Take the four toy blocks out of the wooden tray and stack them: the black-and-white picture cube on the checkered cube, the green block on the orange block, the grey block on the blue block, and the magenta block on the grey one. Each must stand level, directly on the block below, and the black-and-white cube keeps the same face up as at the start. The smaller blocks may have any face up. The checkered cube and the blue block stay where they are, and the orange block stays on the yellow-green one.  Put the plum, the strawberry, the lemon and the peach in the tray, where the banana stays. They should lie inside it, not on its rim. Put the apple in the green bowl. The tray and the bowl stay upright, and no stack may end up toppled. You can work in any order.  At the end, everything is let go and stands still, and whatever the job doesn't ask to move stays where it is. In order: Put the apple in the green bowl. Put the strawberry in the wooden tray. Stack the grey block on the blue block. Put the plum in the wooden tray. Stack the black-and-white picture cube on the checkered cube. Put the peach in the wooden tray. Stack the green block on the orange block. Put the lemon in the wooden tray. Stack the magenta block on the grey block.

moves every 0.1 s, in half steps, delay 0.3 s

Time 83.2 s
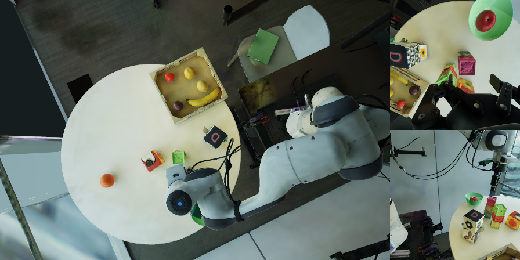C587 R489757209501600501453501412083e597657252

hold
hold
hold
hold
hold
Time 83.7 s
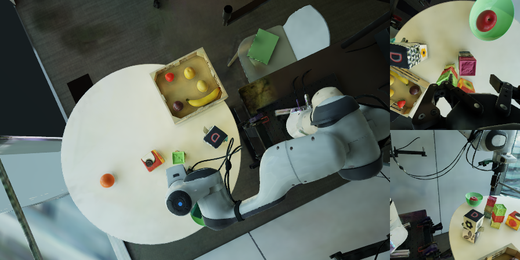C587 R489758209501600501453501412083e597657252

hold
hold
hold
hold
hold
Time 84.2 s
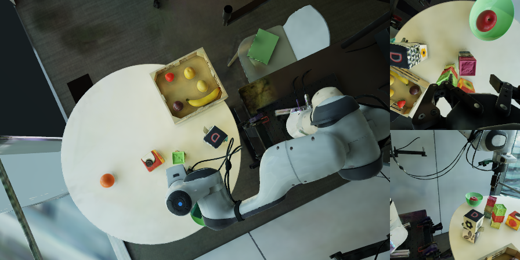C587 R489758209501600501453501412083e597657252

hold
hold
hold
hold
hold
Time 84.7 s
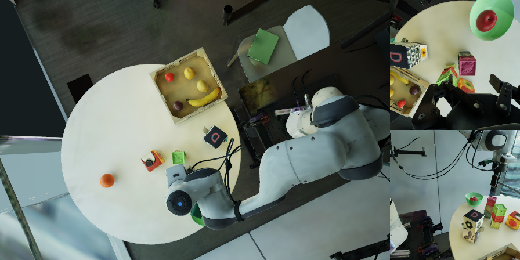C587 R489758209501600501453501412083e597657252

done
